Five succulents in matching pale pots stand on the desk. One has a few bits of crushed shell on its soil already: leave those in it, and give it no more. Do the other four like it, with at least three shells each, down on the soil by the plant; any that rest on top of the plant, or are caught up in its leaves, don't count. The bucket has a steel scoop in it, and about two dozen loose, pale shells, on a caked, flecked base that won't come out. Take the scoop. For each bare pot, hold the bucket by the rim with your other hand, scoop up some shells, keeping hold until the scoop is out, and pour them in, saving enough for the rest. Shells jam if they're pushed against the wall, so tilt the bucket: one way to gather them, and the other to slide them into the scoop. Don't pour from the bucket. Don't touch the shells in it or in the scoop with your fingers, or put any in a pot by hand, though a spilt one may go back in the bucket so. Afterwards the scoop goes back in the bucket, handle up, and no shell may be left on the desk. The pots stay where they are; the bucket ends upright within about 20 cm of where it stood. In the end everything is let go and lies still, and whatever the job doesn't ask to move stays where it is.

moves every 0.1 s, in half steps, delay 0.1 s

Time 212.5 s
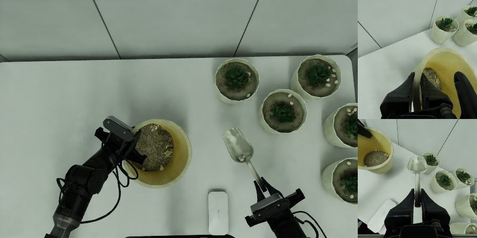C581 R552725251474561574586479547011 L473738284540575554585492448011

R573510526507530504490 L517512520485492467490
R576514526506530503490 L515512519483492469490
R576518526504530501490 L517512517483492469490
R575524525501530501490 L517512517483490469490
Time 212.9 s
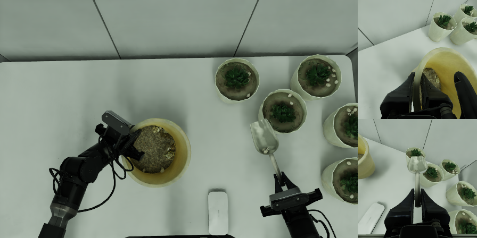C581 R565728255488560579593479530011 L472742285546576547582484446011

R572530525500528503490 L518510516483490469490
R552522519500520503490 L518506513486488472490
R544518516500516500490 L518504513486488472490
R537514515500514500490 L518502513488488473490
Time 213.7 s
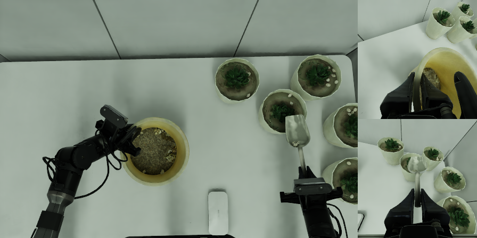C581 R583735259505563577597480510011 L472746286552576538579474444011

R517506509501506501490 L520498509488484476490
R515504510501506501490 L518498510489484474490
R515504510 L518498510489484474490
R514504509501506501490 L521496510489486474490
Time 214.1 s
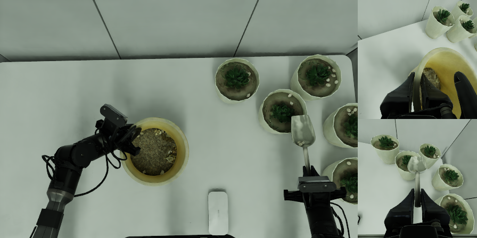C581 R586737259508564576598480507011 L472747286553576537578472444011

R508500509 L521496510489486477490
R503498509 L521494507489484477490
R503496509 L521494507490484479490
R503496509 L520494506490484479490
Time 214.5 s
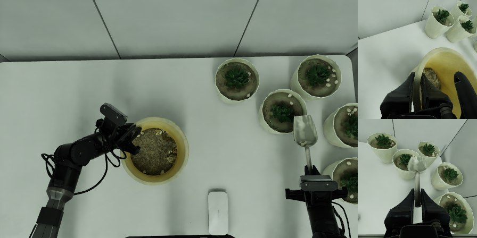C581 R587738259509565575598480505011 L472747286554576536578471444011

R501496507 L518494507490482479490
R500494508 L518494507492484480490
R500496506 L514494506495488483490
R499498504 L510496504496492487490
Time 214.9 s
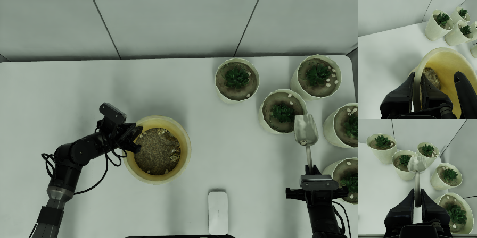C581 R587737260509564576598480505011 L473746287556574537579466448011

R500498503 L506500503499496493490
R499498501
hold
hold
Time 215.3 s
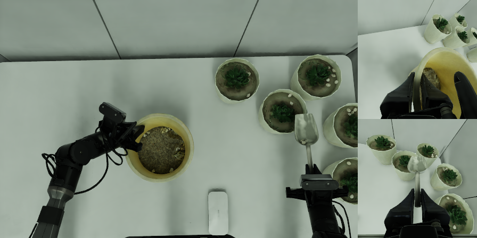C581 R587737260510564576598480504011 L474746288558572538579462451011

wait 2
R506500503500492489490
R514500506500484475490
R521500510502478465490
R522502512502478462490
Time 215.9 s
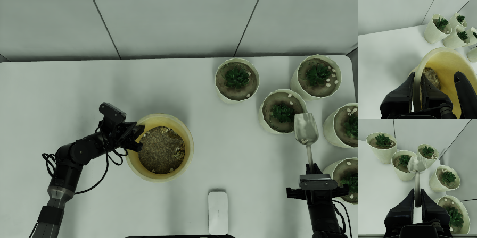C581 R588737261510563577596473509011 L474746288558572538578462451011

R524504513502480462490
R522508512502480462490
R524510513502480459490
R524512516500478458490
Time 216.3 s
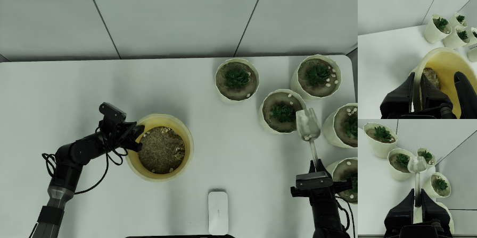C581 R592737264513559580587454519011 L474746288558572538578462451011

R525508526492482466490
R526502536483484474490
R524488538470488484490
R519480534462490492490
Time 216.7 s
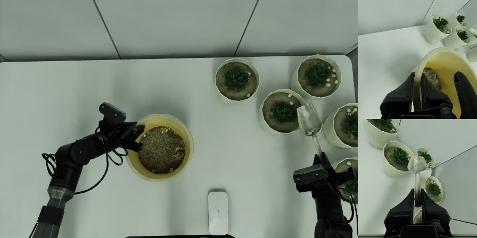C581 R595737269515560579575441530011 L474746288558572538578462451011

R517478528458492497490
R515482524456488495490
R515484521459486492490
R514486520463484491490
